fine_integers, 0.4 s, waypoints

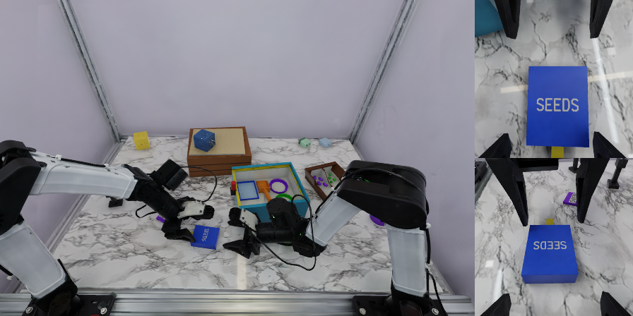R 193 14 41, 16 91 -37, 99 -17 1, 72. L 209 122 49, -2 -54 -84, -99 12 -5, 71. Camera -180 1 658, 76 -1 -64, 0 -100 1
19259,1421,4127,-16341,-13799,-11082,7203,20926,12170,4851,17684,-20315,5708,7125

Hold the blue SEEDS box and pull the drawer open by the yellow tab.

19242,1404,4001,-16360,-13806,-11054,7116,20460,17750,10428,20105,-17793,7357,7191
